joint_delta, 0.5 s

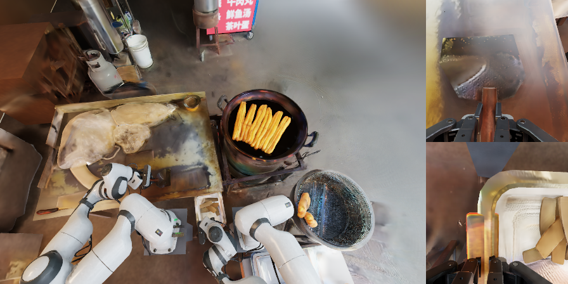R joints 17 -66 140 -159 127 135 -61, -27 -35 26, 12 3 -99, 98 13 12, 12. L joints -38 -72 113 -160 83 125 84, 262 358 148, 9 -38 -92, -100 0 -9, 20. Camera -80 -31 1335, 46 -1 -89, -3 -100 0

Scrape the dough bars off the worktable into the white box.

R548592469516375578639488 L472499538512548522474480
